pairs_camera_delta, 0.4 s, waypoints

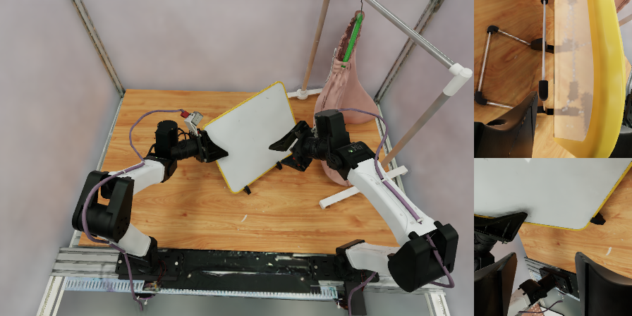R 129 -16 855, -53 -13 83, 60 64 48, 56. L -53 -24 955, 87 -25 43, 48 20 -86, 34. Camera 963, -1 -53 -85

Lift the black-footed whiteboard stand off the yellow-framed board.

R: position x=+0 y=+0 z=+0 grip=-1 | L: position x=+4 y=-13 z=-7 rotation rx=+2.6 ry=-0.2 rz=-0.4 grip=-34
